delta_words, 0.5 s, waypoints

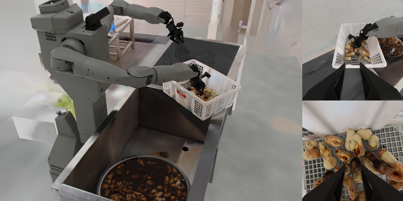R 341 1109 1749, 36 89 28, 46 10 -88, 39. L 208 836 1947, 48 61 -63, -80 1 -60, 39. Camera 1149, 0 56 83, 100 0 0

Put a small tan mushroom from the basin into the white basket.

R left 32 up 175 near 35 tipaway 5 cw 4 tipright 5 open 1 L right 0 open 1
